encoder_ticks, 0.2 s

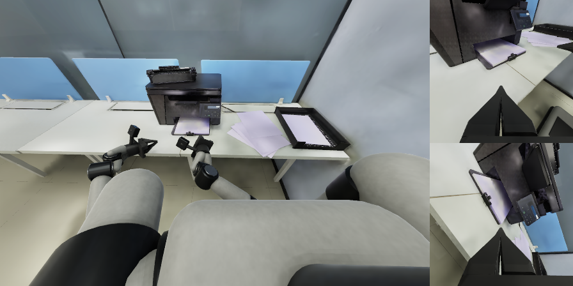R joints 5 3 -64 -112 -67 59 -2, 491 133 87, 95 20 -25, 32 -47 83, 0. L joints 22 32 41 -116 21 21 -68, 498 366 63, 74 -59 -32, -62 -78 1, 0. Torso joints 522. Base. Camera 61 60 503, 70 0 -71, 0 -100 0
2106,2081,1323,769,1291,2715,2023,0,2298,2414,2512,728,2292,2289,1277,0,522,0,0,2048

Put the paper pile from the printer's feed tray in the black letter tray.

2120,2084,1338,756,1308,2705,2023,0,2269,2414,2490,728,2272,2313,1315,0,522,0,0,2047
